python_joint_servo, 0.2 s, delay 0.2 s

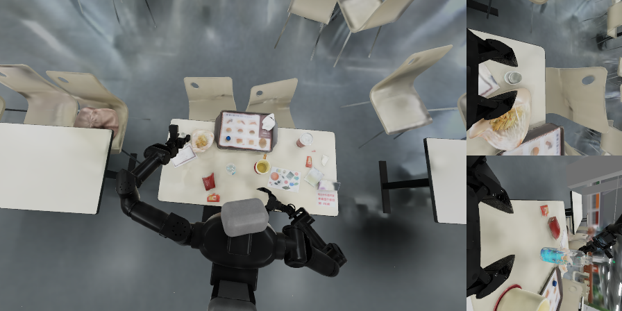R joints 30 -52 25 -107 -10 -18 30, 188 -89 51, 25 87 -43, 96 -28 1, 92. L joints -75 73 -102 -93 102 19 21, 529 421 97, 60 0 -80, 0 -100 0, 56. Camera 177 41 1452, 18 2 -98, 12 -99 0
right.servo_j([0.526, -0.910, 0.440, -1.861, -0.183, -0.317, 0.527])
right.gripper.move(0.092)
left.servo_j([-1.303, 1.276, -1.782, -1.619, 1.782, 0.326, 0.375])
left.gripper.move(0.056)

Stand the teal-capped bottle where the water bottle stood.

left.servo_j([-1.294, 1.255, -1.787, -1.589, 1.780, 0.318, 0.366])
